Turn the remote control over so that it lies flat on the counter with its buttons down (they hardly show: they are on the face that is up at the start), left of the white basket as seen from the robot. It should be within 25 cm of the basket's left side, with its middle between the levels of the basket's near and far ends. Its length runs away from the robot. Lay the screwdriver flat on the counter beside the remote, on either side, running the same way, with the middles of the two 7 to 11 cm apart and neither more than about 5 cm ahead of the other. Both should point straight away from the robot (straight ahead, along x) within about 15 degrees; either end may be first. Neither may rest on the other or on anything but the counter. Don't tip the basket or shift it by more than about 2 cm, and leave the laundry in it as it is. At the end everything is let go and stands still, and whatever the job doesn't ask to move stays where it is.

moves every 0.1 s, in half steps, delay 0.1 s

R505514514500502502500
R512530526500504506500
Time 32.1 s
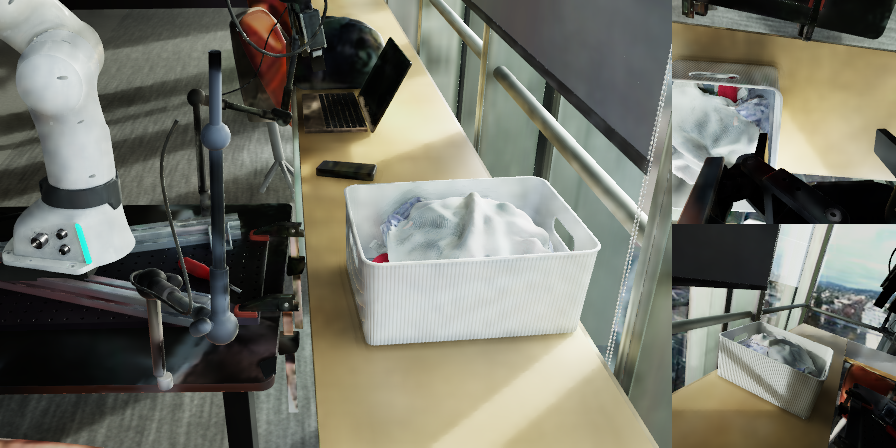C528 R490595565517598505478499597088e364508539

R520548544499508510500
R530562559501510513500
R537564567501510513500
R541566572502510515500
R543566573502512515500
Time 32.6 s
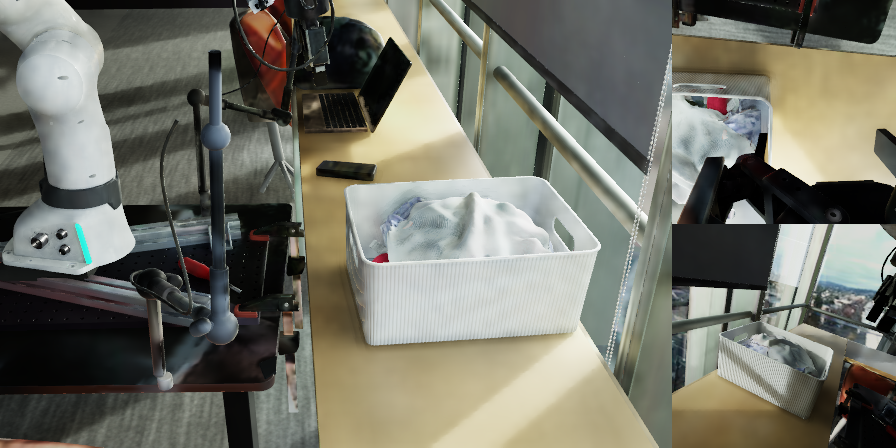C528 R491604572511599503481500598088e373506541

R545566575502512515500
R537548559503510511500
R539548559503510511500
R538550561503510511500
R540556568503512513500
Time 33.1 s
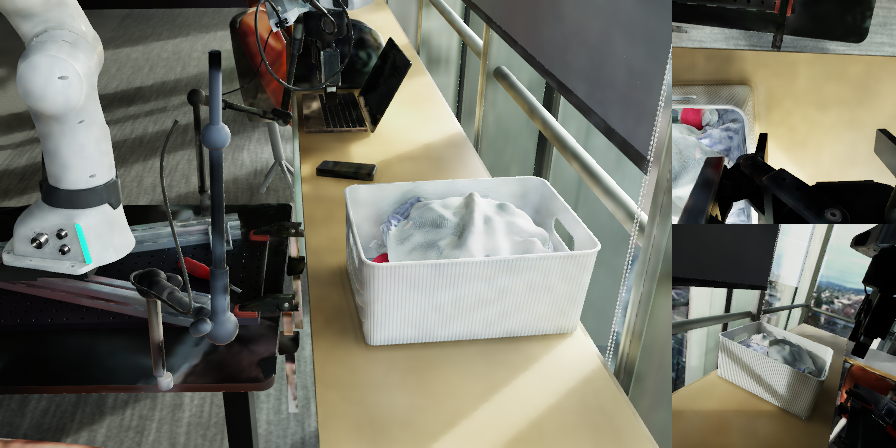C528 R496616582503600502487498599088e390504545

R535544556502510509500
R537550559501510511500
R539554559501510511500
R541560566499510512500
R536548553500508508500
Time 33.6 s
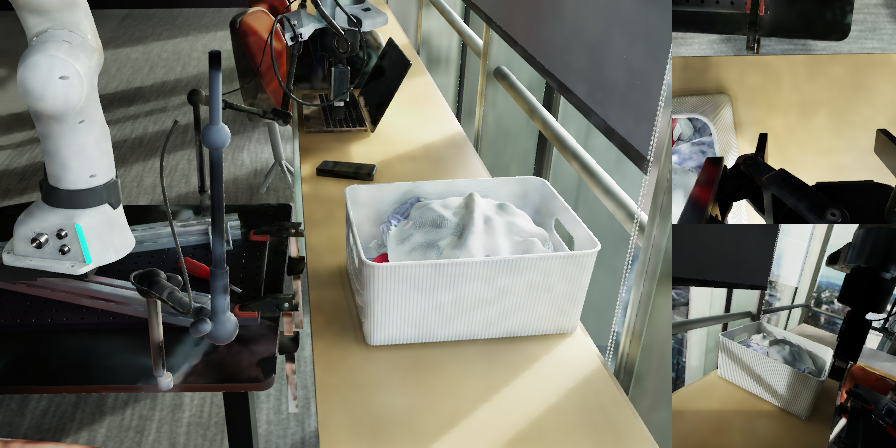C528 R499626592495600503492496600088e405505548

R540552554499508510500
R541554556499510510500
R544562563499510512500
R537548551498508510500
R536552555498508510500
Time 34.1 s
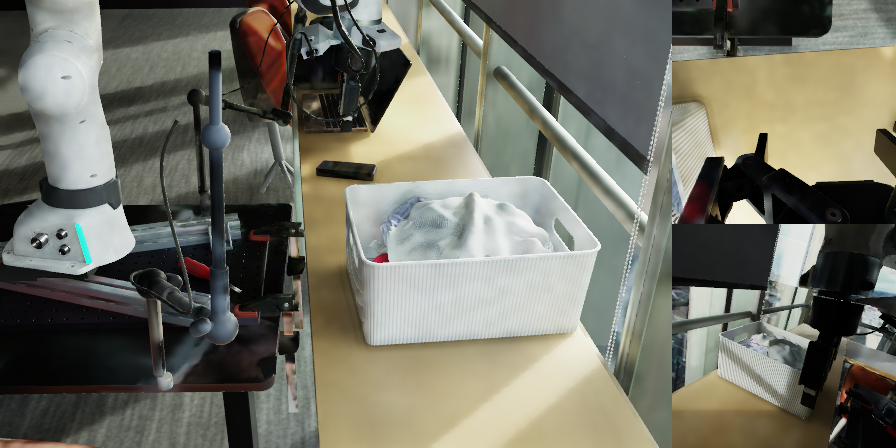C528 R504636602488599504498495600088e420510551

R537556557497510512500
R538560563497510514500
R531548549497508512500
R533550550497508514500
R533554550496508516500
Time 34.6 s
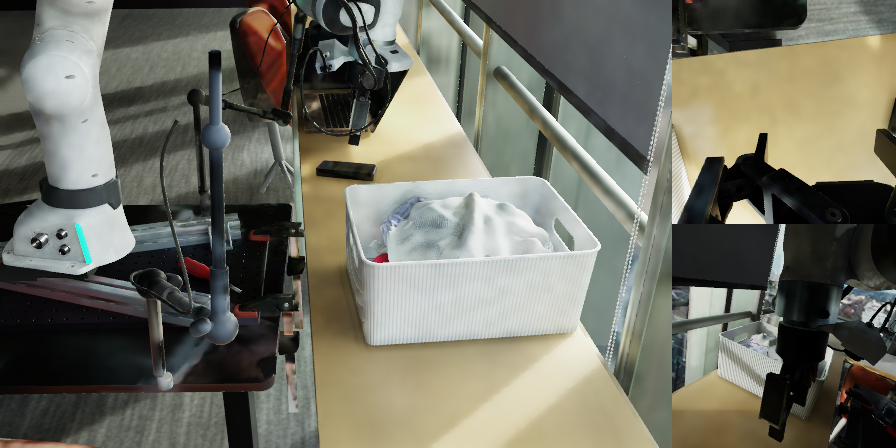C528 R508647612483598506503495600088e433517555

R537558557496510516500
R530546545495508513500
R531550547495508513500
R533554550494508515500
R537560557494510515500
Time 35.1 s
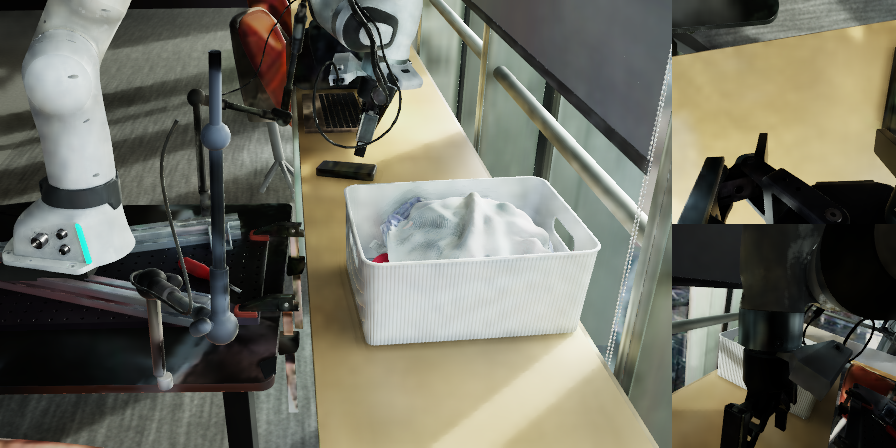C528 R511657621476597507508495600088e445527560

R532546543495508511500
R531550547495508513500
R530552553495508513500
R532554562495508513500
R531556572497508514500
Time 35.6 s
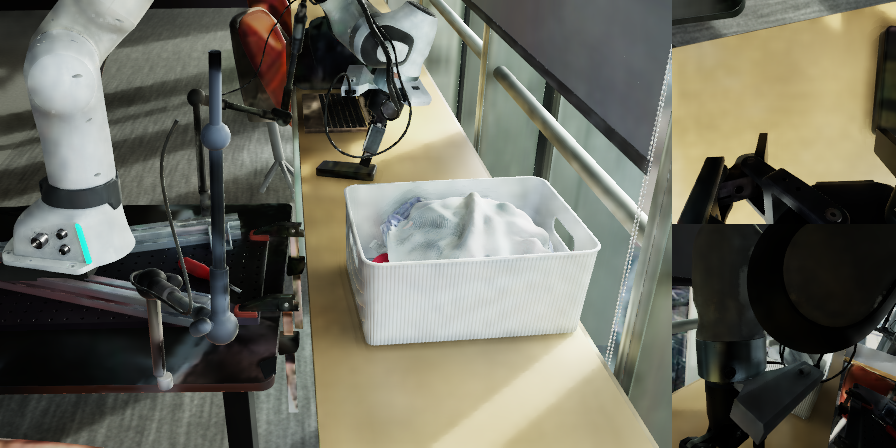C528 R515666630469595508513496599088e453540565

R527558579496510516500
R526554577497510514500
R521546580497508512500
R517536579497508512500
R513528571498506510500
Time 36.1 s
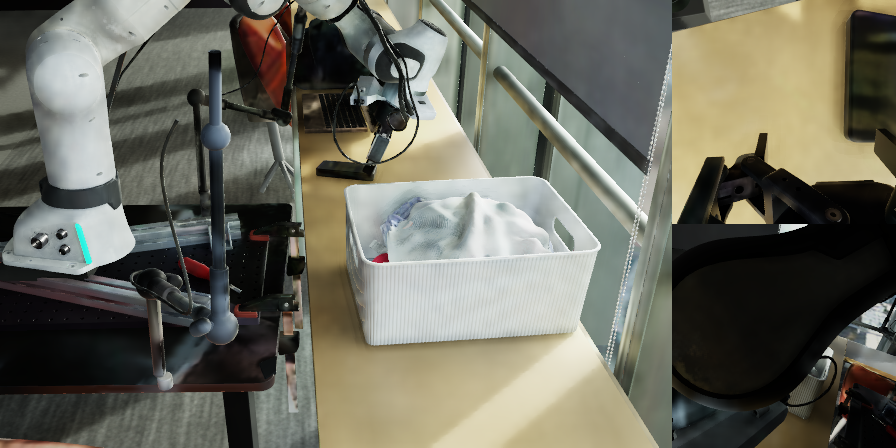C528 R517676644463593508517498599088e459556573

R513520561498506508500
R512514551499506506500
R510510542499506506500
R508506533497504505500
R507504522497504505500
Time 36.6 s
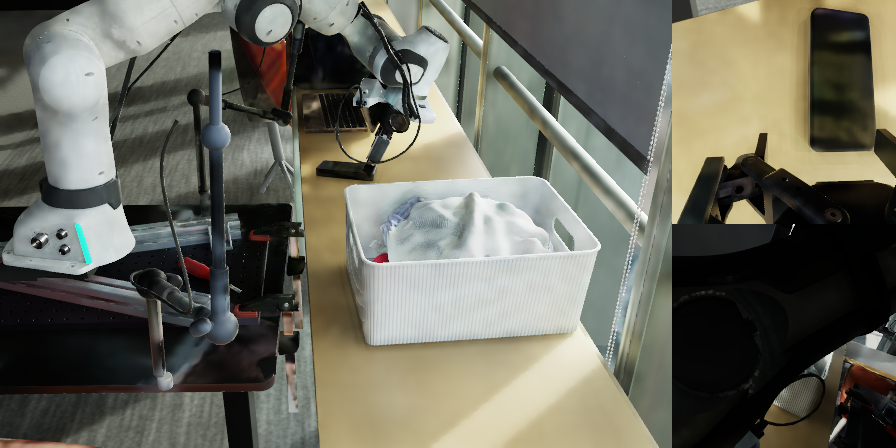C528 R518680654461591509519498598088e460567579

R505502520
R506502518
R503502519
R503502521
R501502521
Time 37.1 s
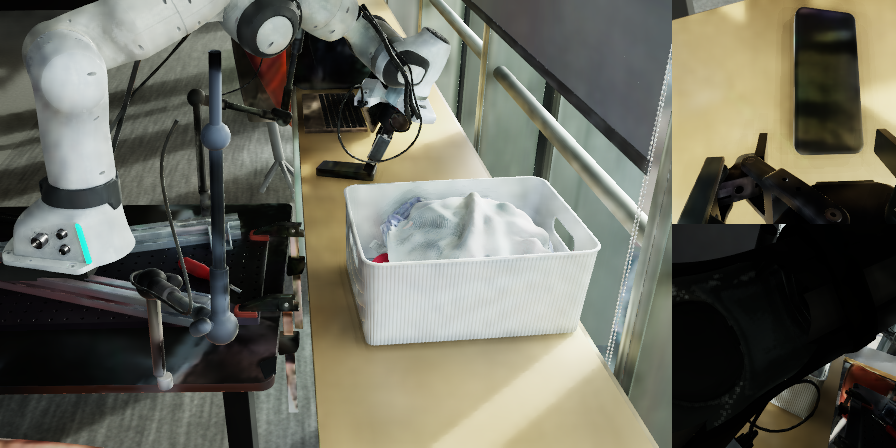C528 R518681657460591509519499598088e460572581

R502502515
R502500509
R503498503
R504496499
R502494499
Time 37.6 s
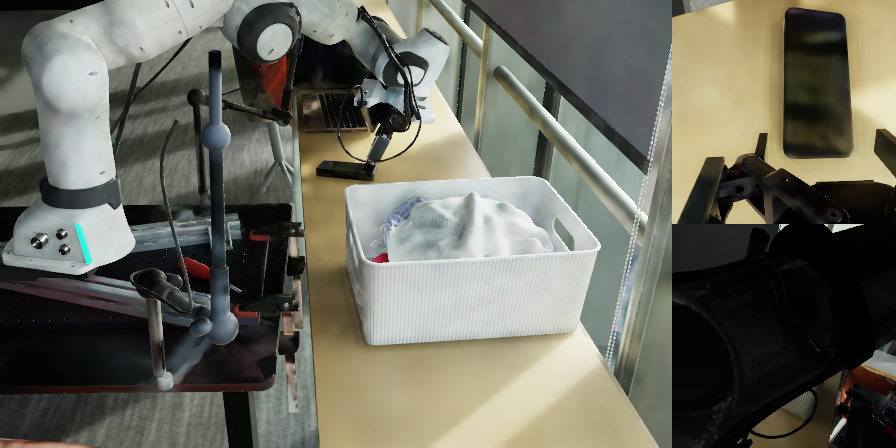C528 R518682659460591509520499598088e460575582

R502494499
R502496500
hold
hold
hold
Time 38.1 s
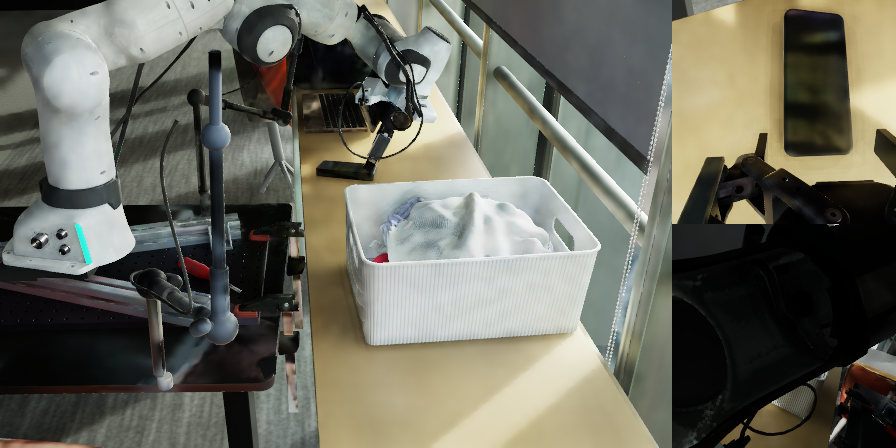C528 R518681659459591508520500598088e460576583

hold
hold
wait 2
R498514500
R496530499
R496534499
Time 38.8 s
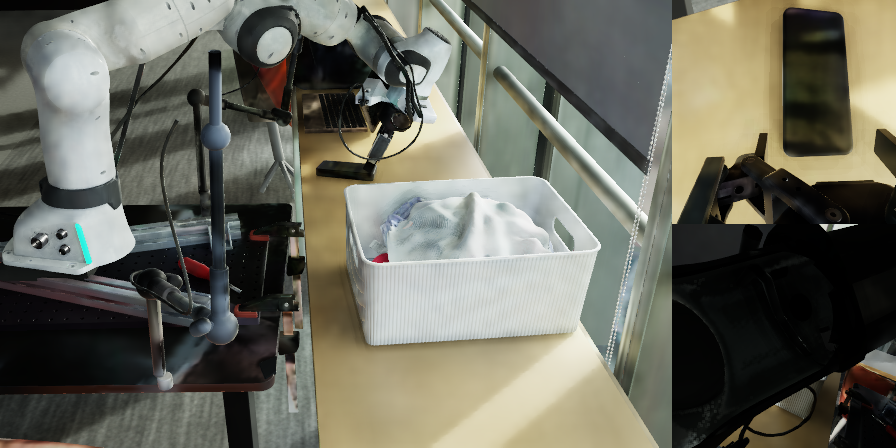C528 R518682659459591508521501598088e459578583

R500532500
R503524503
R507516506
R509508506503500497495
R509506506503500497495
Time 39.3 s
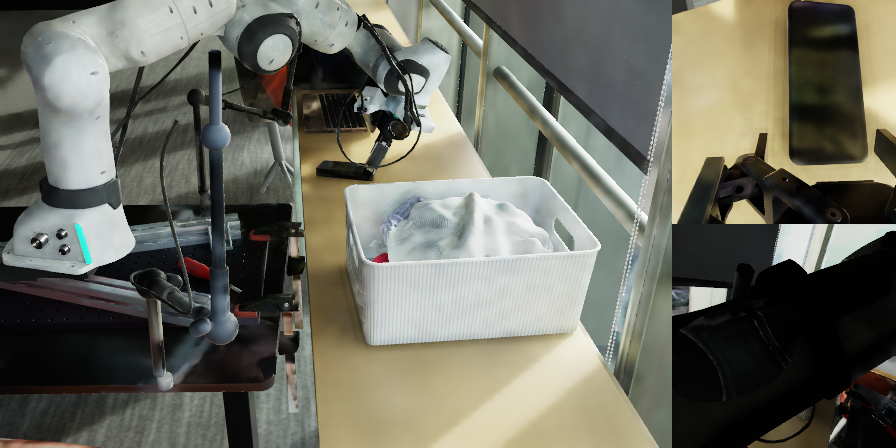C528 R517687658457590508521502598088e460580583

R507504506503498497490
R507504506502498499494
R505506505502498499495
R505506505
R501504502
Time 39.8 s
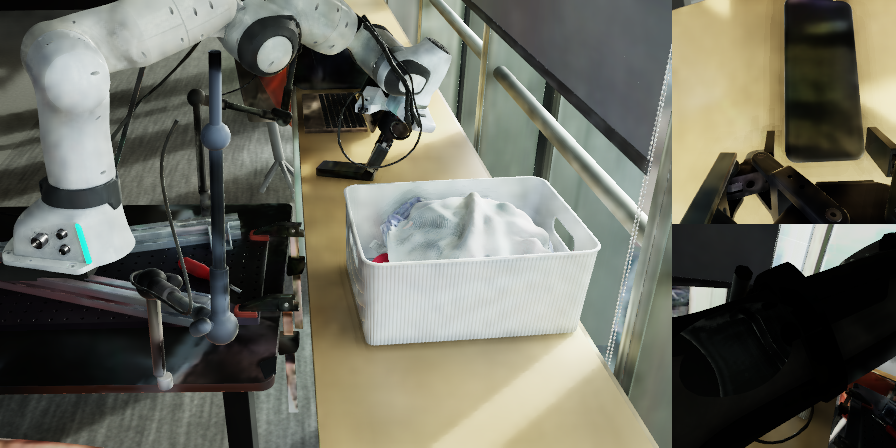C528 R518687659458590508521501598077e460581584

hold
hold
hold
hold
hold
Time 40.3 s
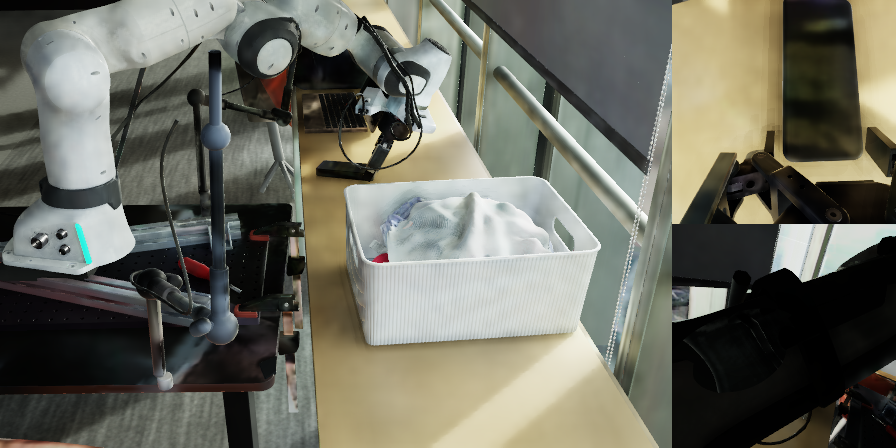C528 R518687659458590508520500598077e459582584

R500500498500500500460
R500500498500500500460
R500500498500500500460
R498500500500500500460
R498500500500500500460
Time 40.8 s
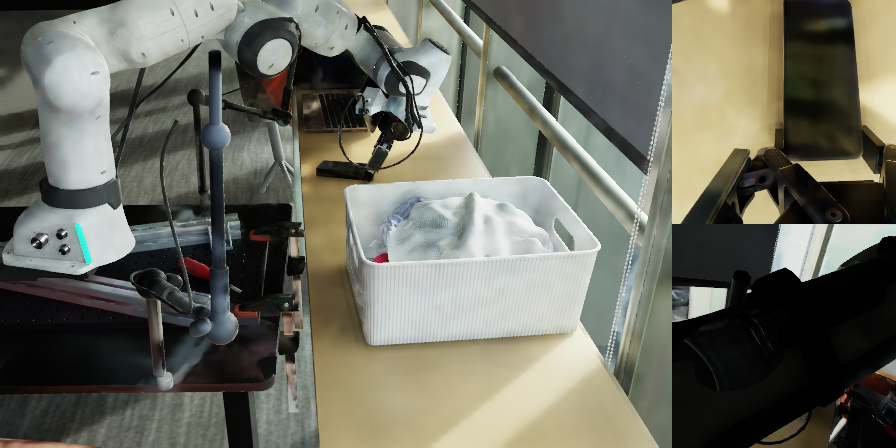C528 R518687659458590508520500598064e460582584

R498500500500500500460
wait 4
R501488488
R502476478
R512462453500500494490
R519448433499500487490
R516444428497500487490
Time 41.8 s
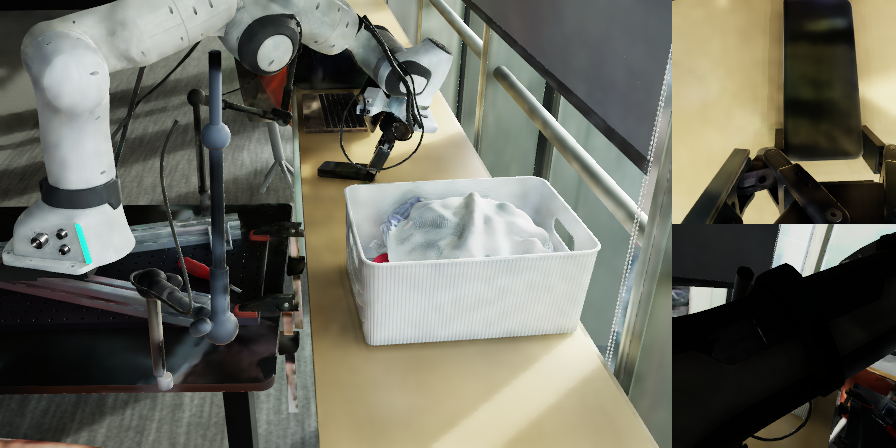C528 R520687657460591509520499598064e460579582

R513440417496498483490
R513442410493496478490
R513444402492496473490
R516436397490494465490
R520426396491494456490
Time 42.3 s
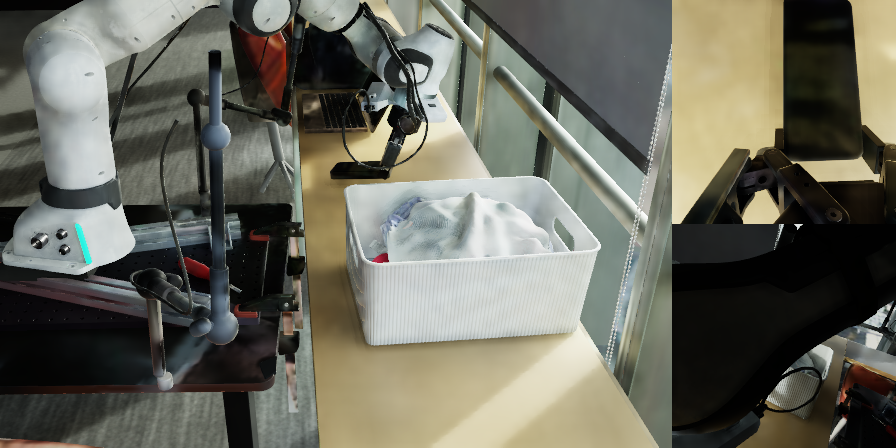C528 R528679645472596508521497598064e459561576

R519418410490492452490
R513414423490492450490
R512416437490494450490
R511420447489496448490
R516428454489496448490
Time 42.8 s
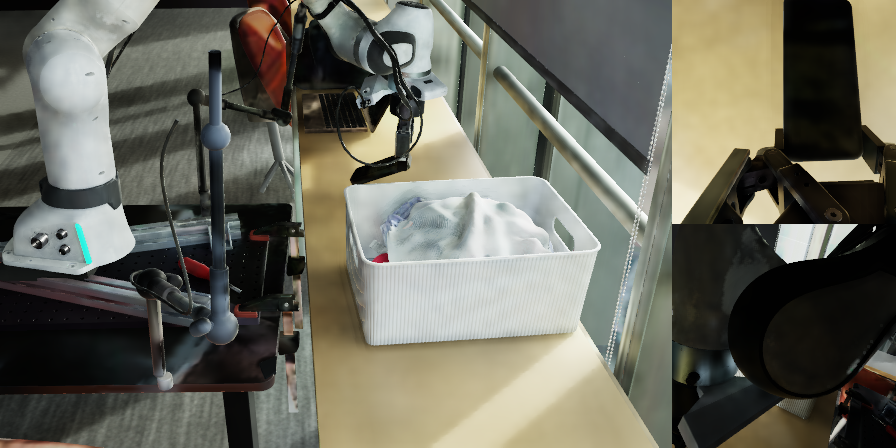C528 R538668631502600504516496599064e452542572

R519432457491496448490
R525440459493496449490
R529444458494496449490
R533450459494494449490
R533454461494494449490
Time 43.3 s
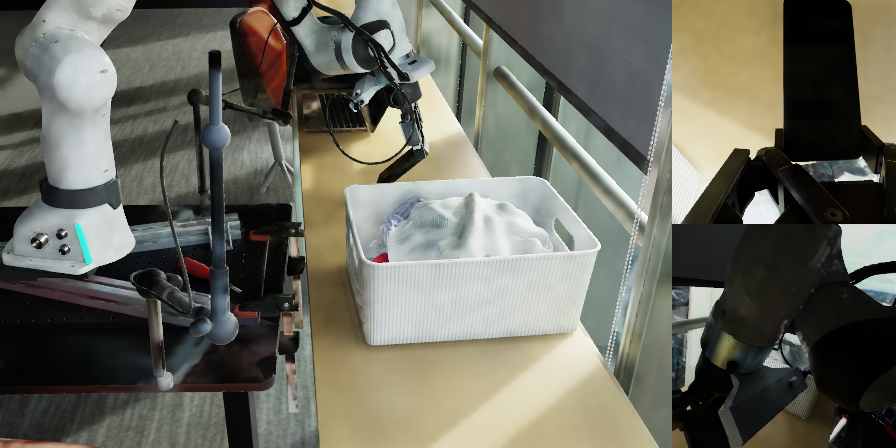C528 R547658622536593497513498599064e442532575

R533460467496494450490
R532466471496494450490
R537480476496494451490
R542492480496492451490
R547508485495490453490
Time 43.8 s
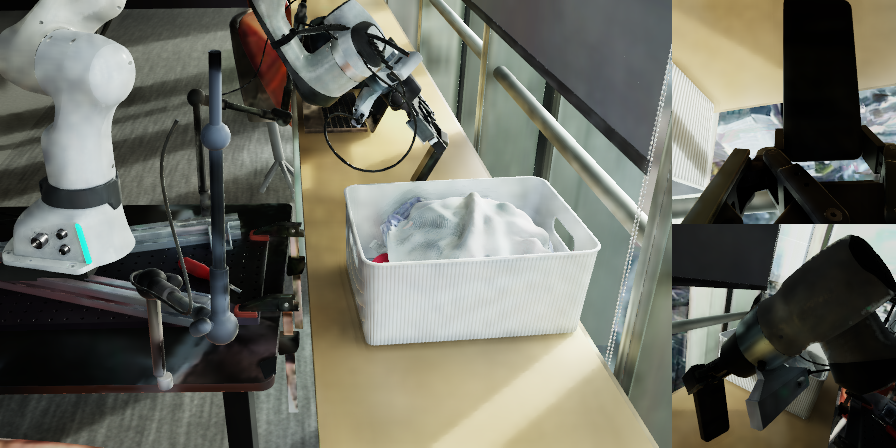C528 R556649611565576495511498599064e432535589

R546520491492490457490
R543528494493490463490
R531530502494492474490
R525530500495492480490
R523526500496494483490
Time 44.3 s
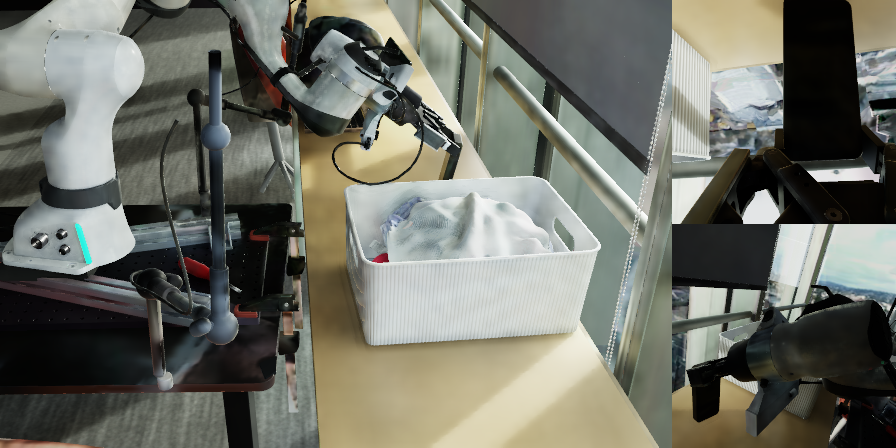C528 R563649607581558495508498600064e422560611

R523522498498494485490
R519524497497494487490
R517526496497494487490
R517528496497496489490
R515528498499496489490e499574506
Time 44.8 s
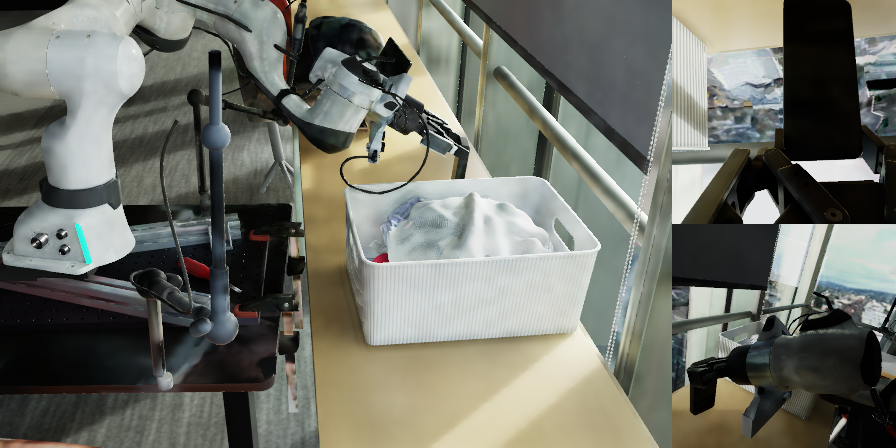C528 R567649605587549495506500600064e420575616

R510528501500496494490
R505526503
R501522502
R501518502
R499518504
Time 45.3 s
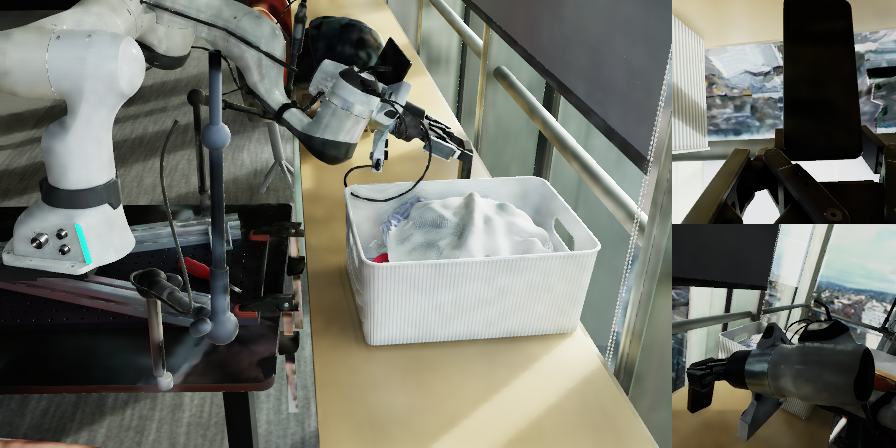C528 R569650605589545495506499600064e419583617

R499518504
R500520502
R500518500
R500514500
R502510499
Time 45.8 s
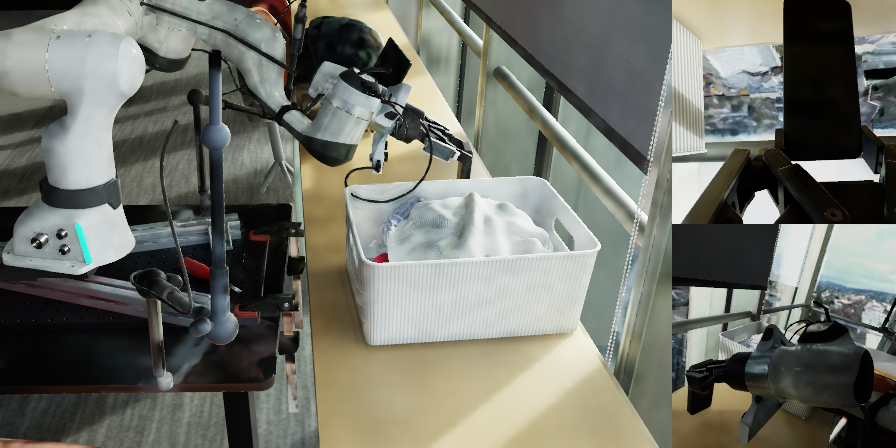C528 R568652605589545496505500600064e419584617

R502504500
hold
hold
hold
hold
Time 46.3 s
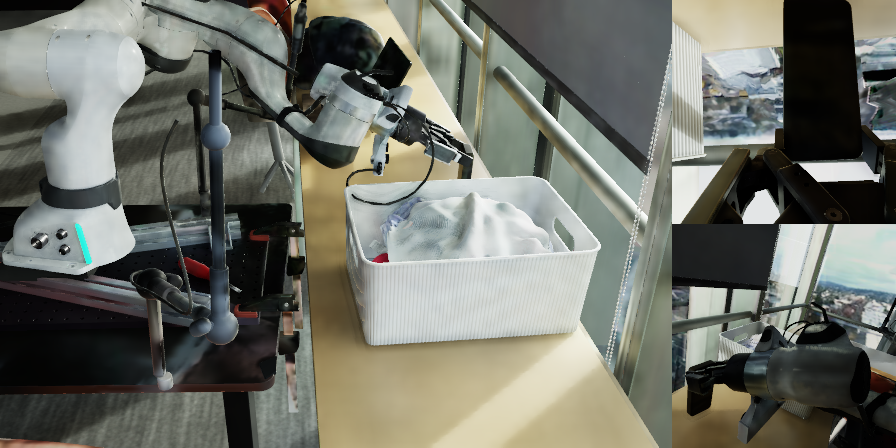C528 R569653605589546496504500600064e419584616

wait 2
R484508500
R469518500
R452530500
R441534497
R431532495
R427528494e431524520
R417532493e429514519
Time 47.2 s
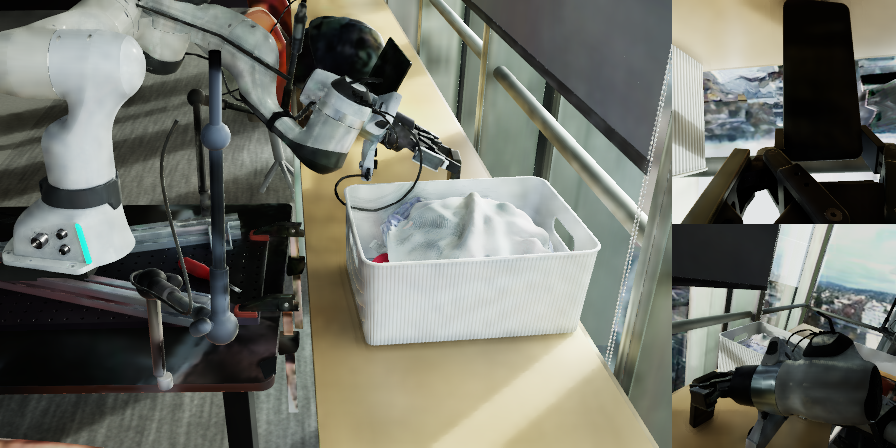C528 R562657607588547497504499600064e415585618

R409536491498502501490
R401540491499502506490
R397540490499502510490
R398540488499504510490
R400536487501504511490
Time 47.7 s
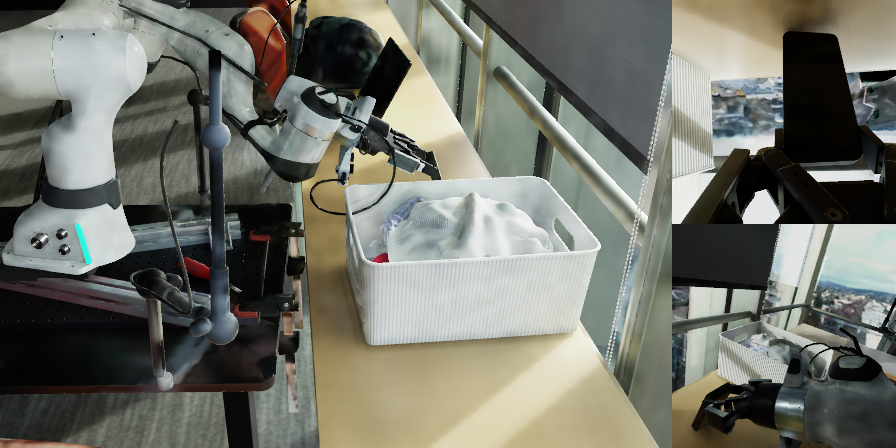C528 R550660608589546497503501600064e404586621

R405532486501504511490
R406526486503506511490
R415524486504506516490
R419526486505506520490
R428536484505506530490
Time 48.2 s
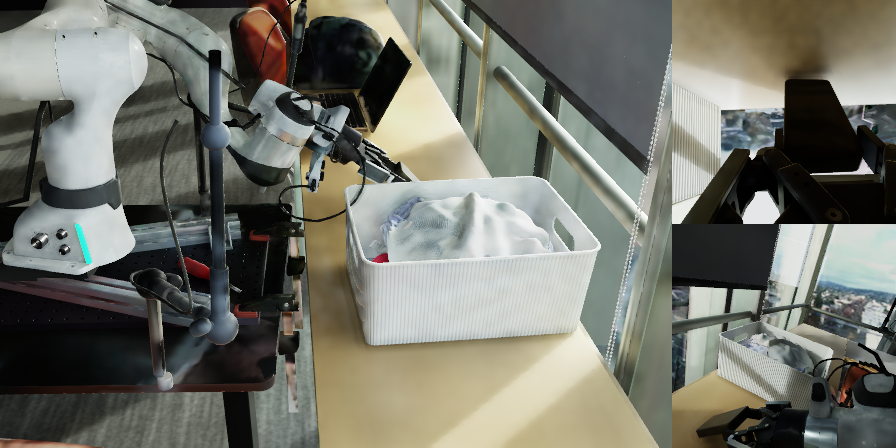C528 R534667609585553498502502600064e395582621

R434544483505506538490e551372478
R444550484505508545490e588350463
R454552484504508549490
R469536486504508540490
R479528486503508536490
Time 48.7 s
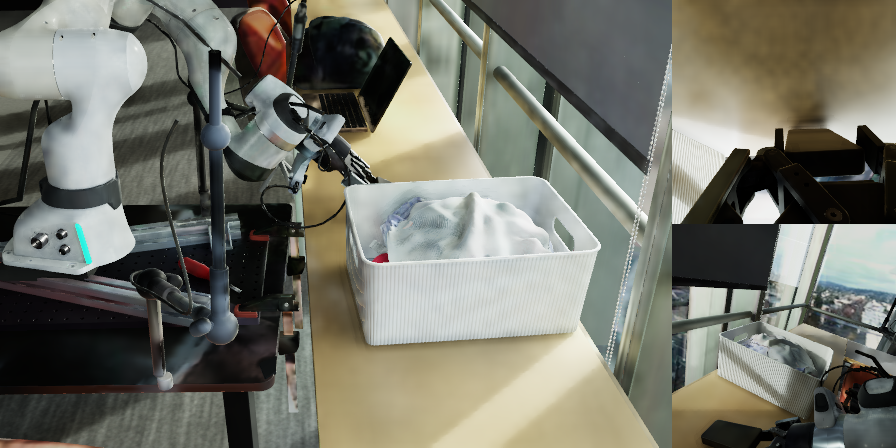C528 R524678609572570499501500600064e403567618

R483528487500508533490
R481534485498506531490
R482534483497506528490
R485528480495506521490
R485528478495506519490
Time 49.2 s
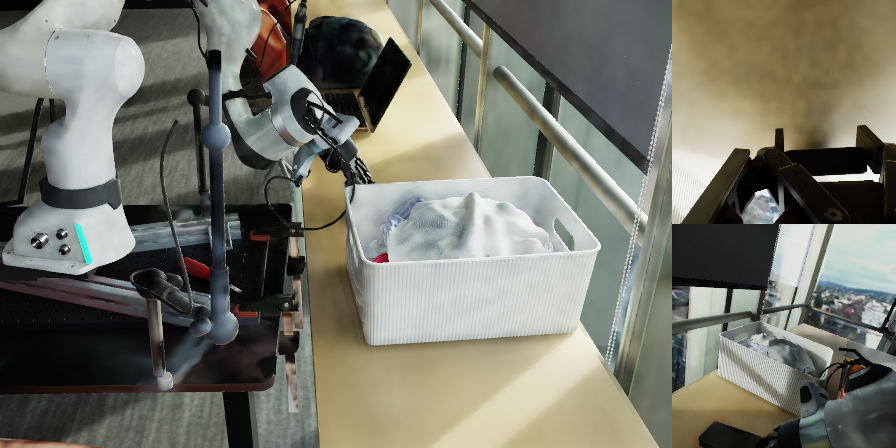C528 R522682610558581502501497600063e419552609

R482532475493506519490
R480536474493508519490
R480538472493508521490
R481534470492506516490
R483528469491506512490
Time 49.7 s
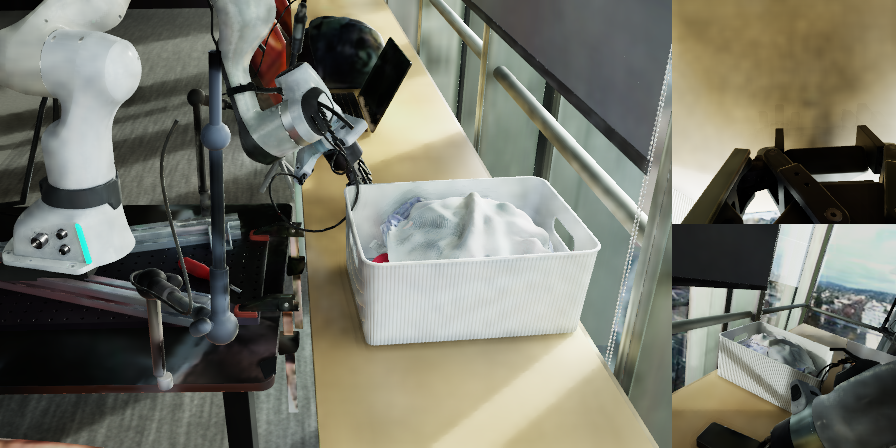C528 R522684611551586503502496600063e427547602

R482526466489506510490
R480526466490508508490
R480526466490508508490
R480526466490508506490
R483522469492506506490
